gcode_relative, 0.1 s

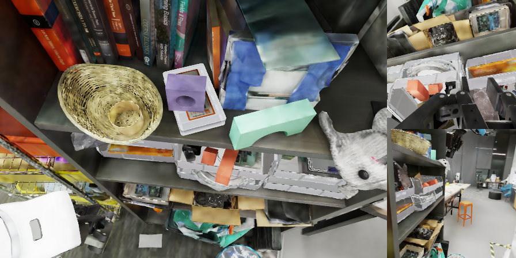R 385 54 382, 38 3 -92, -23 97 -7, 28. Camera 437 -122 858, 36 29 -89, 64 -77 0

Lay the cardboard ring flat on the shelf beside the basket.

G91 G1 X7.4 Y7.4 Z20.5 A1.2 B-2.0 C0.1 S28.2
